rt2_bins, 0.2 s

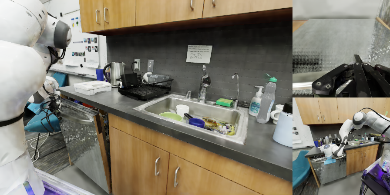R 459 -511 -135, -9 -35 -93, 96 -28 2, 0. Camera -411 143 306, 32 -90 -28, -94 -34 3

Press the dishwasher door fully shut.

0 123 112 132 128 128 127 255
